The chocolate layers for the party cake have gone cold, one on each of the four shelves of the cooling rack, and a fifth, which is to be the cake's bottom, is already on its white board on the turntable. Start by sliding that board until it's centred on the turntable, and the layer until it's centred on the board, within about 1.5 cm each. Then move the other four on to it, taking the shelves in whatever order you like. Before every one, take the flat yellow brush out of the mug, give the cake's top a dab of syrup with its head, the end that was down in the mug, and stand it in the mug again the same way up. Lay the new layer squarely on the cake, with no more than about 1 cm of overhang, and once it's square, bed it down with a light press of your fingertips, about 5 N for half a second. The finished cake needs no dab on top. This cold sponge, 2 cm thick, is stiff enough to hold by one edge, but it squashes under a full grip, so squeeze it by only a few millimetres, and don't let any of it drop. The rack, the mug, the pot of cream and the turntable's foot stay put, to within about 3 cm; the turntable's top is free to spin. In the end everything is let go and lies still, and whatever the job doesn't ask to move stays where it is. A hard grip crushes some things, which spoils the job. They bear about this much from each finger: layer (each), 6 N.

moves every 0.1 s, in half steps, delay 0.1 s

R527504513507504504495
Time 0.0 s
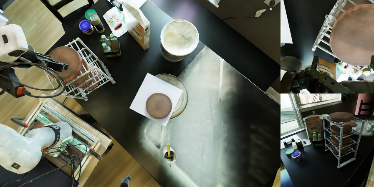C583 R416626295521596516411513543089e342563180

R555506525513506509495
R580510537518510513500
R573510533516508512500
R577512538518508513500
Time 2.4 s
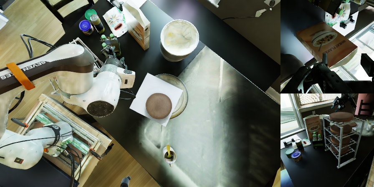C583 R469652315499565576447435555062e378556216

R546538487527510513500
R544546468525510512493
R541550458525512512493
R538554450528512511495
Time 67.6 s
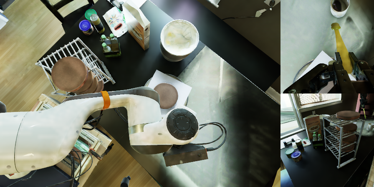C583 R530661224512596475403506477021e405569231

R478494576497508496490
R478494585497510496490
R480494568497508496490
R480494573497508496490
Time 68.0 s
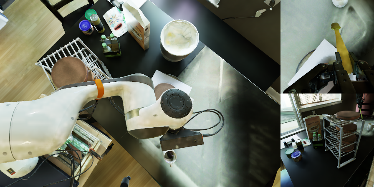C583 R528660236514596476403509479021e403568233

R481494575497508496490
R481494584497510496490
R484494568497508496490
R485494571497508496490
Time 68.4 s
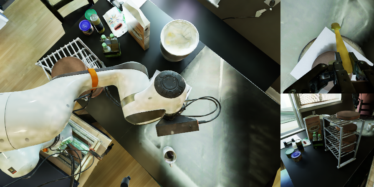C583 R526660247515596477402511481020e402568235

R488492574495508496490
R489490586496510494490
R493490570495508496490
R493492573495508496490
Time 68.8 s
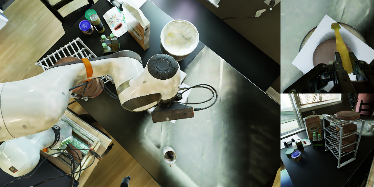C583 R523659259517596479402514483020e400568238

R494494575495510496490
R496494585494510495490
R500498569493510496490
R502502574494510495490
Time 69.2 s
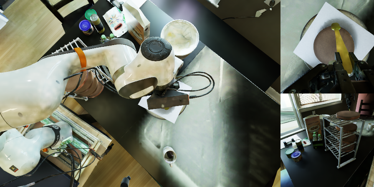C583 R521658270518596480402515486020e399569240

R504508578494510495490
R504510587492510494490
R503528584492510494490
R504544573492508494490
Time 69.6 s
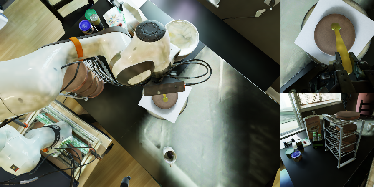C583 R519658281520596481402518488021e400571244

R508552557494508495490
R513544537494508495490
R520542523494506495490
R520538514495504496490
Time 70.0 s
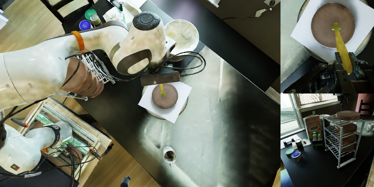C583 R518664287519596479402518490021e401573247

R519536511495504496490
R519534511495504496490
R516534512498504495490
R516534512498504495490
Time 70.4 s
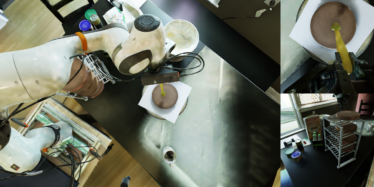C583 R518668287520596478402518490021e402575249

R513534511
R511534510
R509530509
R509524509
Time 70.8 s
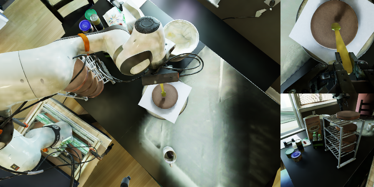C583 R519671288520595478402519490021e402576250

R509520509
R509516509
R509516509
R508514506
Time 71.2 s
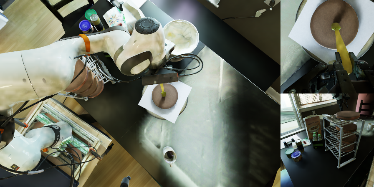C583 R519672288521595478402519491021e402576250

R508510506
R507506504
R507504504
R508502502
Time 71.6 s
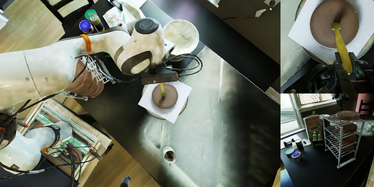C583 R519673289521595477402519492020e403577251

R507500499
R505500498
R504500497
hold
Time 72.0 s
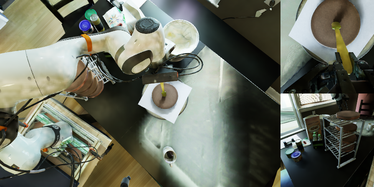C583 R520673289521595477402520491020e403577251

hold
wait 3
R499454488
R500408478499498502490
R502402450497496505490
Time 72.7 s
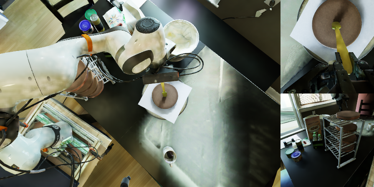C583 R522671288523595477403521491020e403577250

R495410424498496508490
R491430404499494511490
R485456421497494510490
R480476419497494512490
